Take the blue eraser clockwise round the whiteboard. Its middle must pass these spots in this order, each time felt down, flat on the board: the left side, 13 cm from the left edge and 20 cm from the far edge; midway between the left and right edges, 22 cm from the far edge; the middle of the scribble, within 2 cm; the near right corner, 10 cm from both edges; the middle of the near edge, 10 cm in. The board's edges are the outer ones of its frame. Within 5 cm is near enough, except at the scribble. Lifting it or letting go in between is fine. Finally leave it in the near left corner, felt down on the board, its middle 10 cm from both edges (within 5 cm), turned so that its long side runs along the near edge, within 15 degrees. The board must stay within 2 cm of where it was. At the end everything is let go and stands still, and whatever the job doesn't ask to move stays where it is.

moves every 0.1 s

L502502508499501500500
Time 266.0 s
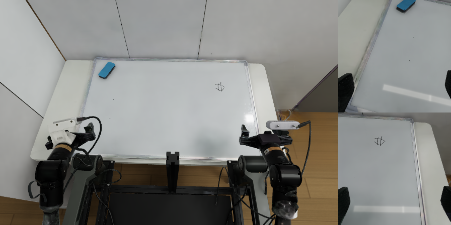C562 R582676324503551586600495500100 L417679324491560580597489519101

L503504515
L506507528498503501500
L508508537497504501500
L509508540497505501500
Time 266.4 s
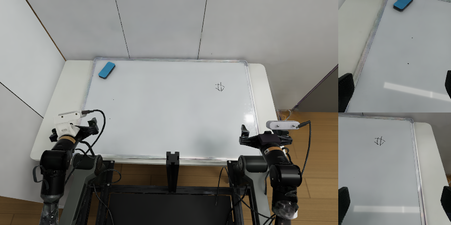C562 R582676324503551586600495500100 L419681332493562578598491517101

L510508540498505501500
L510508538498505501500
L510508537498505501500
L509508536497505501500
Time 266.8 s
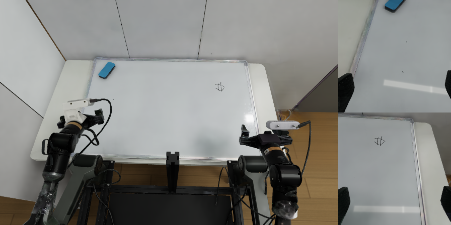C562 R582676324503551586600495500100 L422684344496565576599492511101

L507507535497505501500
L506507535497506501500
L505505535498506501500
L504503537498506501500
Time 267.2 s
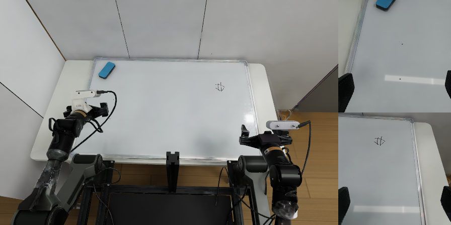C562 R582676324503551586600495500100 L424688354500570571600495505101

L503503537498506501500
L502504538498506501500
L501504538498506501500
L499505539498506501500
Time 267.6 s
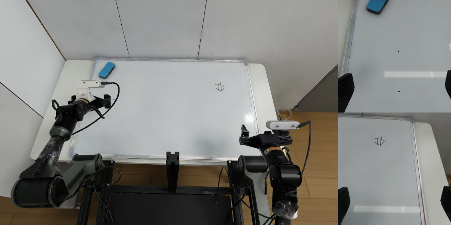C562 R582676324503551586600495500100 L425690363504573568600496499101

L497505540498506502500
L496506541497506502500
L495508541496507502500
L493508542496507502500
